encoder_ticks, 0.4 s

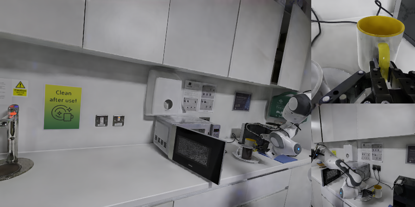R joints -19 14 -24 -128 141 142 31, 529 -424 86, 88 -33 -35, -35 -94 0, 14. Camera -121 960 484, 86 -49 -10, -48 -87 12
1831,2210,1772,588,3654,3663,2396,14

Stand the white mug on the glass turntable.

1844,2083,1775,563,3530,3735,2481,0
